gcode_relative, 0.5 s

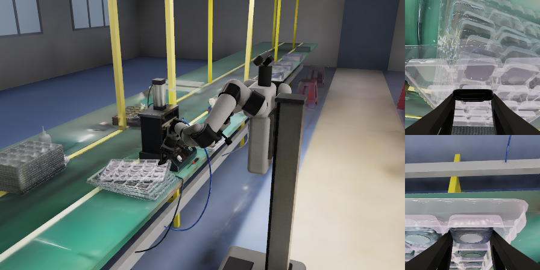R 387 -401 14, 42 -3 -91, 6 100 0, 38. L 445 140 126, 38 11 -92, -32 95 -1, 38. Camera -353 1619 867, 35 -87 -34, -93 -37 0

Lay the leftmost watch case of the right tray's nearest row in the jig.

T1 G91 G1 X-4.6 Y4.8 Z33.8 A0.1 B0.0 C0.2 S31.9
T2 G91 G1 X1.9 Y0.5 Z-15.6 A0.0 B0.0 C0.0 S31.9
